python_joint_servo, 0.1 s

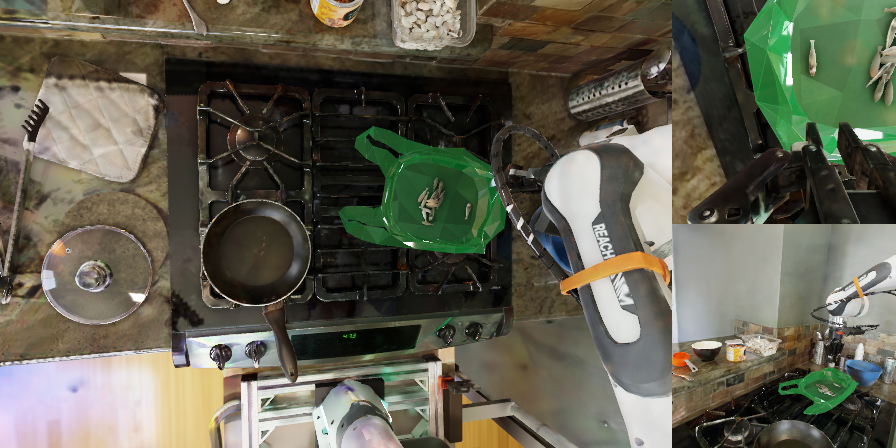R joints -27 8 0 -114 3 121 -16, 515 -256 170, -1 4 -100, 23 97 3, 20. Camera 452 209 770, -1 -21 -98, 0 -98 21
arm.servo_j([-0.472, 0.140, -0.003, -1.993, 0.046, 2.108, -0.276])
arm.gripper.move(0.020)

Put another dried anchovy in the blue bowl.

arm.servo_j([-0.421, 0.113, 0.032, -2.044, 0.005, 2.163, -0.185])
